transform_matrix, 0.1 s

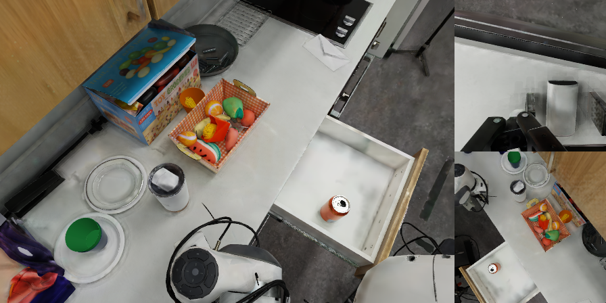R 566 359 210, 0 -1 -100, -49 87 -1, 53. Camera 514 348 1004, 34 -29 -89, -64 -77 0
matrix: -0.873 -0.488 -0.003 0.566 -0.488 0.873 -0.011 0.359 0.008 -0.009 -1.000 0.210; gripper: 0.053

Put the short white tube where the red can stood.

matrix: -0.874 -0.486 -0.005 0.570 -0.486 0.874 -0.008 0.362 0.008 -0.005 -1.000 0.208
